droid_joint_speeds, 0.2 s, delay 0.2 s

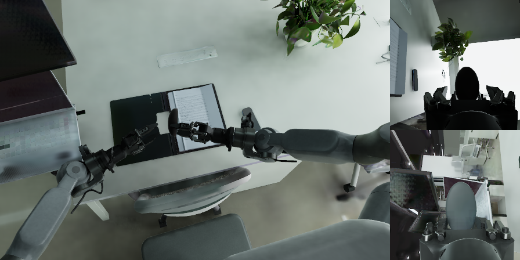R joints 13 33 -89 95 150 -9 -42, 508 -15 291, 43 90 -1, 7 -4 -100, 54. L joints 22 -39 34 -82 -127 37 27, 520 42 292, 33 -94 -1, -7 -3 100, 77. Camera 121 23 1092, 41 -11 -90, -27 -96 0

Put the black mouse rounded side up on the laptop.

[-0.14, -0.04, 0.18, -0.01, -0.07, -0.04, 0.06, 0.85, -0.06, 0.03, 0.08, -0.01, -0.03, -0.04, 0.02, 0.13]
